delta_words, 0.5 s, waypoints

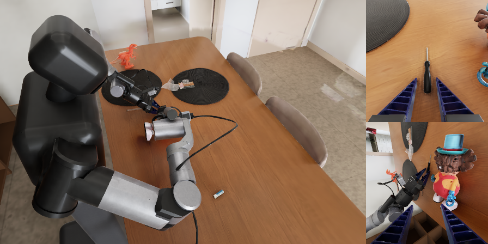R -99 744 747, -14 59 80, 19 81 -56, 56. L -136 914 981, 79 62 1, 2 0 -100, 39. Camera 931, -1 72 70, 100 1 0

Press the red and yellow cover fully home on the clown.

R right 0 tipaway 0 open 1 L left 21 up 55 away 1 tipaway 0 open 1
